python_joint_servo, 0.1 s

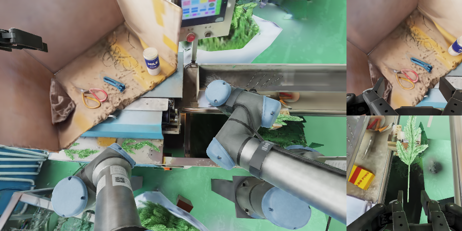R joints -37 -82 -135 -79 67 140, 331 -284 20, 7 -56 -82, -99 -14 0, 32. L joints -45 -53 -110 -84 71 39, 373 394 369, 50 5 -86, 3 -100 -4, 88. Camera 83 -2 683, 34 4 -94, 4 -100 -2
right.servo_j([-0.650, -1.433, -2.361, -1.378, 1.161, 2.442])
right.gripper.move(0.032)
left.servo_j([-0.779, -0.919, -1.911, -1.459, 1.238, 0.684])
left.gripper.move(0.088)

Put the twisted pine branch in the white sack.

right.servo_j([-0.650, -1.484, -2.356, -1.357, 1.176, 2.504])
